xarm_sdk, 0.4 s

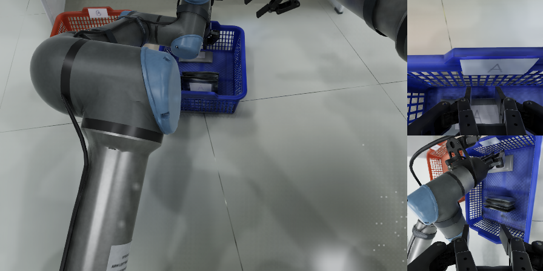R 723 -148 279, 4 71 -71, -4 -71 -71, 44. L 885 -9 38, 47 -3 -88, -6 -100 0, 36. Camera 0 -3 703, 60 -2 -80, -1 -100 2
right.set_servo_cartesian([722.7, -147.6, 279.3, -135.0, 0.1, -3.2])
right.set_gripper_position(432)
left.set_servo_cartesian([885.3, -9.1, 37.6, -179.9, -27.8, -3.7])
left.set_gripper_position(350)

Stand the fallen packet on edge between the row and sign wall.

right.set_servo_cartesian([722.7, -147.6, 279.1, -135.0, 0.1, -3.2])
right.set_gripper_position(426)
left.set_servo_cartesian([886.5, -4.0, 41.0, -179.8, -29.7, -3.7])
left.set_gripper_position(351)
